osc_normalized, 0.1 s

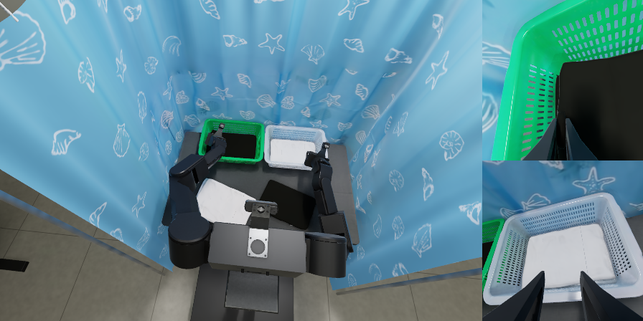R 538 -260 211, 84 12 -53, -4 -96 -28, 36. L 669 267 89, 67 34 -65, 0 -88 -47, 9. Camera -161 42 1257, 51 3 -86, 9 -100 2

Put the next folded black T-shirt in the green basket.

[0.000, 0.000, 0.000, 0.000, 0.000, 0.000, 0.29, 0.001, 0.001, 0.003, -0.001, -0.003, -0.002, 0.56]
